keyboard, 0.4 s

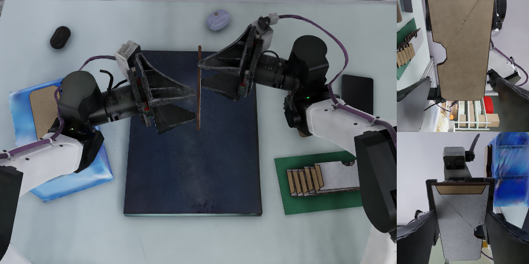R 14 666 407, -96 2 29, 1 100 -4, 62. L -20 663 339, 95 2 31, 1 -100 2, 84. Camera 880, 0 92 39, 100 0 0

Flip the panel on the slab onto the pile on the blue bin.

R> x12 L> d10 s3 x1
